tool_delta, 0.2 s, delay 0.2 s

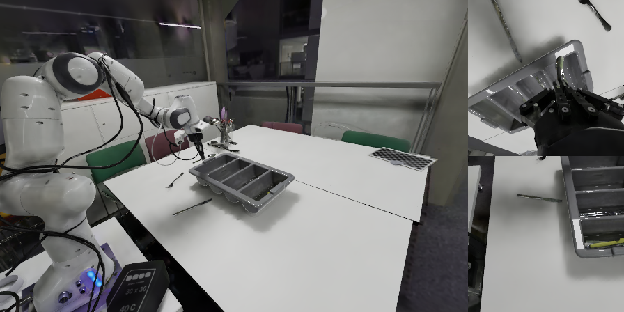R -204 459 989, 14 99 11, -31 -6 95, 7. Camera 650, -3 42 91, 100 7 0

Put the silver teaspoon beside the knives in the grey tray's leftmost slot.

R456554605496491447493
